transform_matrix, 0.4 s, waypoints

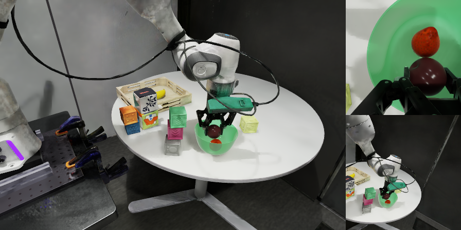R 603 -256 54, 0 1 -100, -87 49 0, 54. Camera 119 -682 521, 49 69 -53, 82 -57 0
matrix: -0.493 -0.870 0.002 0.603 -0.870 0.493 0.007 -0.256 -0.007 0.001 -1.000 0.054; gripper: 0.054

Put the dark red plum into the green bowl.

matrix: -0.489 -0.872 -0.002 0.601 -0.872 0.489 -0.004 -0.255 0.004 0.000 -1.000 0.054; gripper: 0.069
